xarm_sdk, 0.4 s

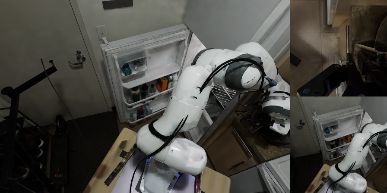R 450 -412 142, 22 10 -97, 65 -76 6, 13. Camera -197 1 950, 54 26 -80, 44 -90 0
arm.set_servo_cartesian([449.6, -412.3, 142.0, 176.2, -13.5, 41.3])
arm.set_gripper_position(125)

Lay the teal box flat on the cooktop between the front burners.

arm.set_servo_cartesian([367.8, -329.8, 146.5, 171.2, -2.3, 74.5])
arm.set_gripper_position(659)
